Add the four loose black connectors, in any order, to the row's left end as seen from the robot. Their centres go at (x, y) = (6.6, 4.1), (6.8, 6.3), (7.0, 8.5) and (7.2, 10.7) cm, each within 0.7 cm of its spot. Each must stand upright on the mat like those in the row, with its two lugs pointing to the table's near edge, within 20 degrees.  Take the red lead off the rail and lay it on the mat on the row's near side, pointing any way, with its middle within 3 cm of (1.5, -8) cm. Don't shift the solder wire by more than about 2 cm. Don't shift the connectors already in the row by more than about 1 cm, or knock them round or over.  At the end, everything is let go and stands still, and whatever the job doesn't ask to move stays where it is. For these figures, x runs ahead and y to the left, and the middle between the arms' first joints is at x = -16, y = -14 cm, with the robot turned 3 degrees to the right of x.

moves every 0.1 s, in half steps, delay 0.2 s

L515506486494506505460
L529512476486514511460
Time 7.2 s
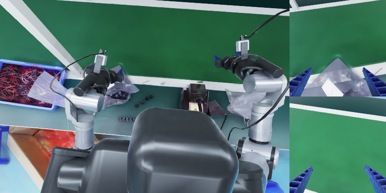C574 R598693359487559580598498517104e603671244 L460697344519560578597502475104e438689240

L550518460479524518460e456484548
L563526448472530523460e451478564
L572536439468536527467
L576540438465538526483
L573548441463538527500e477458597
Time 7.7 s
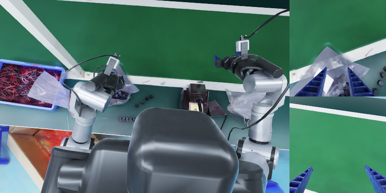C574 R598693359487559580598498517104e603671244 L470703334521576561590509458037e432686249

L571552442465536526500e448428618
L555562447465536531500
L556566448465538531500
L548570454466534528500e547462570
L538572464469532525500
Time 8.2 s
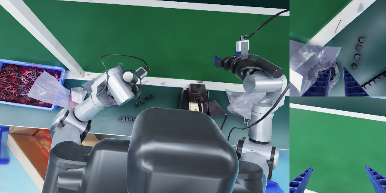C574 R598693359487559580598498517104e603671244 L488717318515595525568508428027e430676272

L526564475476526521500
L518552481479520516500
L508538491490508510500e516474528
L506526495e498474524
L500514503
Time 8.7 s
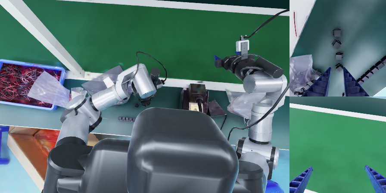C574 R598693359487559580598498517104e603671244 L497732310501600500549500413027e442671282

L500508500
Le494486512
Le494486512
L498500504
hold
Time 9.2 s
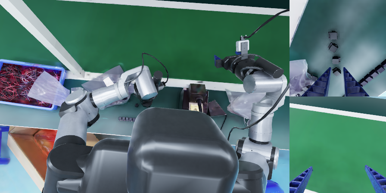C574 R598693359487559580598498517104e603671244 L497735309500600500549500413027e441667285

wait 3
L500510503
L500520503500496500500
L498530501
L499536496e496494505
L499530496e494488509
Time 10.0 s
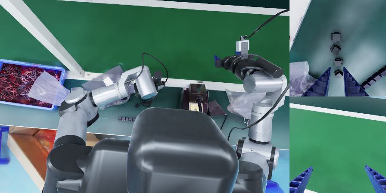C574 R598693359487559580598498517104e603671244 L497738311500600501550501413027e441666286

L494518502
L497510500
L497506500
L498504501500500500482
L499504498500500500482
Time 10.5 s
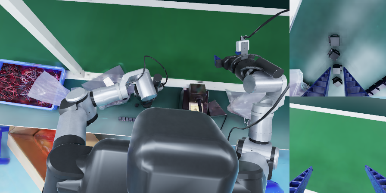C574 R598693359487559580598498517104e603671244 L497743310500600500550500414027e441666286

L499502498500500500491
L499502498500500500492e498494504
L499502498498500501492e499494506
L499502498498500501492
hold
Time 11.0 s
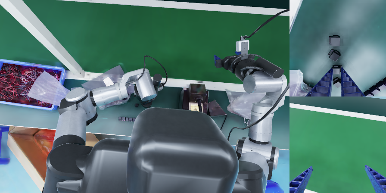C574 R598693359487559580598498517104e603671244 L497743310500600500550500414017e441665287

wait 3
L499496498
L499492498
L499482498
L500472500
L488466494502508499490e474474515
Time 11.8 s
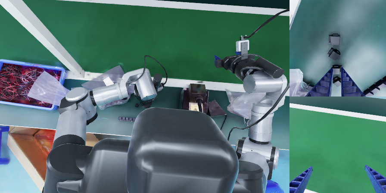C574 R598693359487559580598498517104e603671244 L497742310499600500551500414017e440664287

L474466485502516499490e458468514
L443478467502532499490
L425486449499546498490
L411496437497548500490
L415498436499548498490
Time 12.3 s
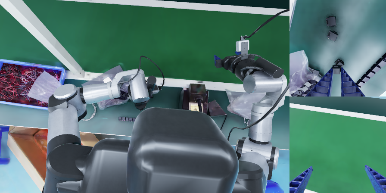C574 R598693359487559580598498517104e603671244 L488736306499600501536501407017e430659288

L413502437500548500490
L413502437500548500490
L434512452499534498490
L457522465499522498490
L481526482499510498490
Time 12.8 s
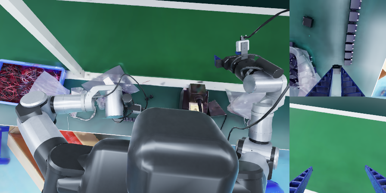C574 R598693359487559580598498517104e603671244 L465737291500600501494501400017e408653279

L494526489
L502520499
L502516499
L500508500
hold
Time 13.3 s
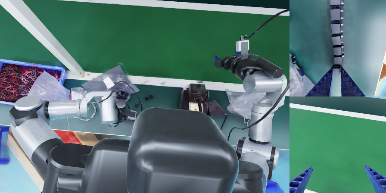C574 R598693359487559580598498517104e603671244 L462742288500600500488500401018e404652275

L500502497500500500514
L500500497500500500509
L500500497500500500506
hold
hold
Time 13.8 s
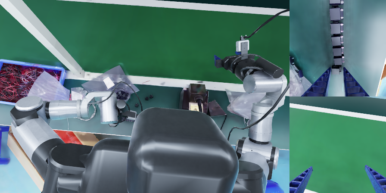C574 R598693359487559580598498517104e603671244 L461743288500600500488500401027e404653275

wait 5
L500494500
L500488500
L500478503
L499472506
L516470515500494500500
L534472525500488500500
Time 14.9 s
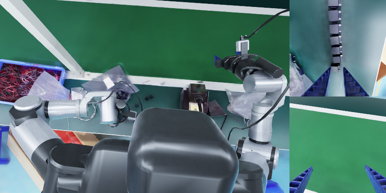C574 R598693359487559580598498517104e603671244 L462740288500600500488500401027e405652276

L563482545503478500500
L577492557501470502500
L593496565500466500500
L595498571501464502500
L601498572501462502500
